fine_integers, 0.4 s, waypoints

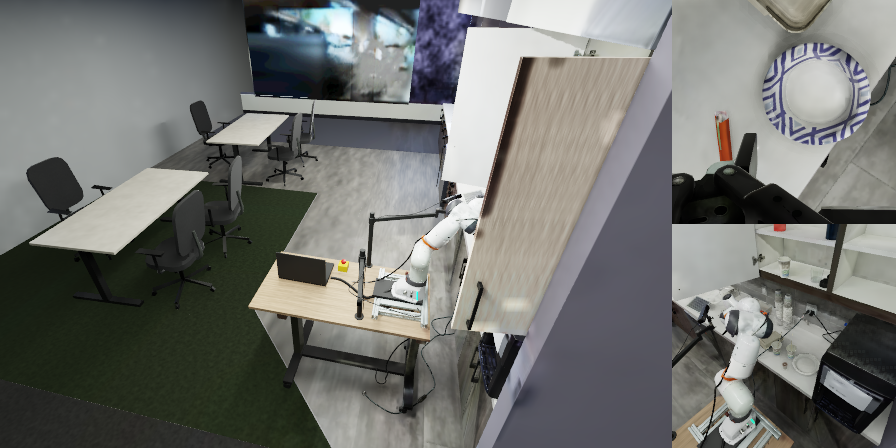R 434 484 257, 28 8 -96, -84 -47 -28, 88. Camera -116 -1711 1646, -20 82 -54, 97 24 0
43448,48351,25712,-25074,14898,-2935,8820

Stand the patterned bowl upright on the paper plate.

43487,48591,24484,-25048,14890,-3009,4826
